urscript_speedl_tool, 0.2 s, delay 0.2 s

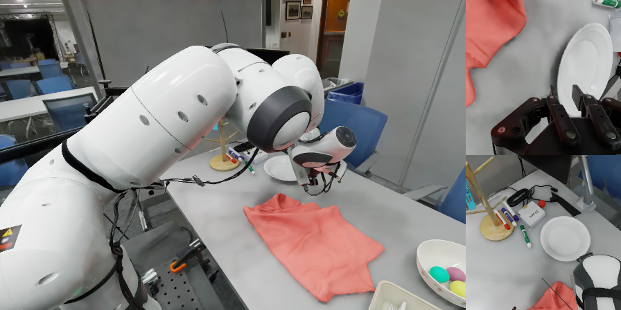R 252 568 792, -15 79 59, -16 -61 77, 29. Camera 639, -3 49 87, 100 6 0

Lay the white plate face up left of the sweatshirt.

speedl(in_tool([0.001, 0.001, 0.001, 0.00, 0.00, 0.00]), a=5)
rq_move(171)
